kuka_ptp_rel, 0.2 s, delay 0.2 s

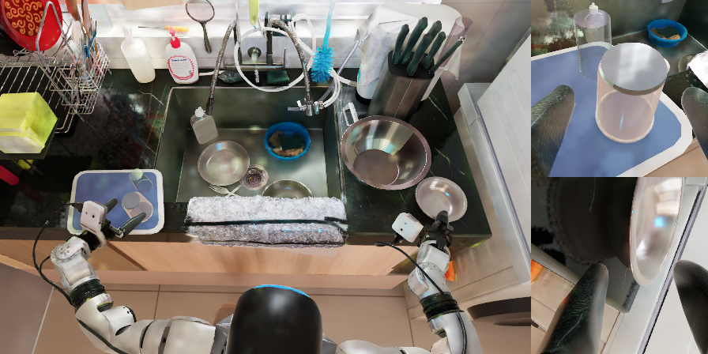R joints -25 -77 34 -4 -3 42 15, 362 -359 52, 79 -34 -51, 46 -21 86, 41. L joints 1 62 31 39 -33 11 -67, 277 414 71, 88 -28 -38, -29 -96 2, 76. Camera -5 -6 862, 47 10 -88, 15 -99 -3

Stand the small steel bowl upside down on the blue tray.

R: PTP_REL {A1 -1.01, A2 0.85, A3 0.60, A4 1.53, A5 -0.52, A6 -0.69, A7 0.30}
R: GRIP(39.6)
L: PTP_REL {A1 1.87, A2 0.54, A3 1.55, A4 -0.40, A5 -0.62, A6 0.24, A7 -0.91}
